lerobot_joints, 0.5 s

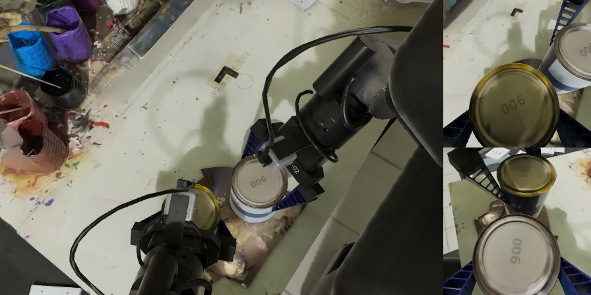R joints 3 -28 23 -138 -43 76 -123, 238 -26 112, 24 66 -71, 94 -33 1, 97. L joints -19 68 -43 -129 53 37 95, 299 91 114, 32 -63 -71, -89 -45 0, 99. Camera 139 222 937, 22 -30 -93, -81 -59 0
{"right_j1.pos": 3.2, "right_j2.pos": -27.7, "right_j3.pos": 23.1, "right_j4.pos": -137.5, "right_j5.pos": -42.8, "right_j6.pos": 75.9, "right_j7.pos": -122.5, "right_grip.pos": 94, "left_j1.pos": -18.6, "left_j2.pos": 68.2, "left_j3.pos": -43.5, "left_j4.pos": -129.4, "left_j5.pos": 53.0, "left_j6.pos": 36.8, "left_j7.pos": 94.7, "left_grip.pos": 96}

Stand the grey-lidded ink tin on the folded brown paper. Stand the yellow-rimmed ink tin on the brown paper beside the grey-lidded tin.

{"right_j1.pos": 2.4, "right_j2.pos": -26.3, "right_j3.pos": 26.9, "right_j4.pos": -134.1, "right_j5.pos": -41.3, "right_j6.pos": 74.2, "right_j7.pos": -125.0, "right_grip.pos": 54, "left_j1.pos": -20.2, "left_j2.pos": 71.2, "left_j3.pos": -48.7, "left_j4.pos": -126.7, "left_j5.pos": 61.1, "left_j6.pos": 31.0, "left_j7.pos": 106.5, "left_grip.pos": 56}
